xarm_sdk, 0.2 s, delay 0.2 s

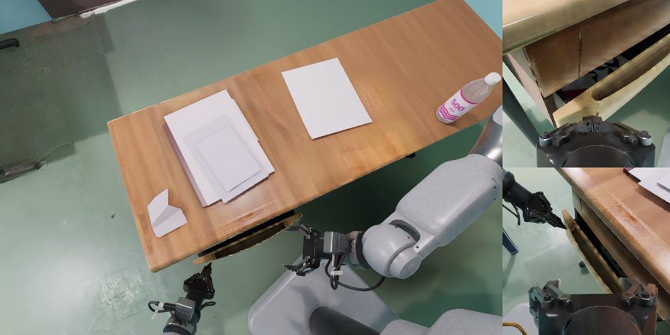R 324 -29 242, 44 38 -81, 65 -76 -1, 87. L 445 160 102, 36 -60 -71, -86 -51 1, 0. Camera 358 78 1024, 24 -24 -94, -68 -73 1
right.set_servo_cartesian([323.5, -29.2, 242.3, -179.6, -35.9, 40.3])
right.set_gripper_position(847)
left.set_servo_cartesian([444.6, 160.4, 102.5, 179.6, -44.5, -58.9])
left.set_gripper_position(0)

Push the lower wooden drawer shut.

right.set_servo_cartesian([324.0, -29.5, 242.6, -179.8, -35.9, 40.5])
right.set_gripper_position(850)
left.set_servo_cartesian([476.2, 150.2, 106.2, 180.3, -45.1, -59.4])
